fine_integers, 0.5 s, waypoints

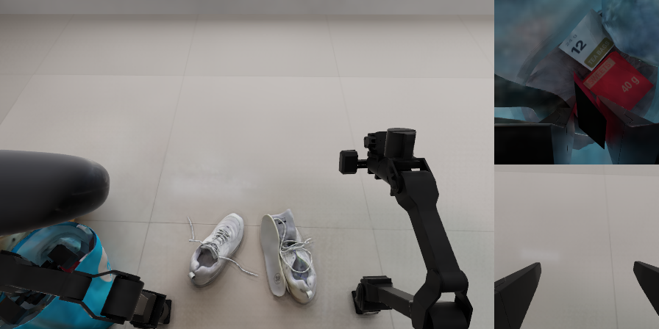R 358 -313 285, 77 0 -64, 0 -100 0, 86. L 64 569 158, 8 20 -98, 84 -54 -4, 15. Camera -87 34 954, 54 -1 -84, -4 -100 -2
35807,-31317,28503,28447,59,13290,8595,6431,56886,15795,-26346,-14279,-2479,1507

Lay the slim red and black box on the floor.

35802,-31317,28479,28451,59,13282,8600,6454,53146,27066,-24053,-12499,-6996,877
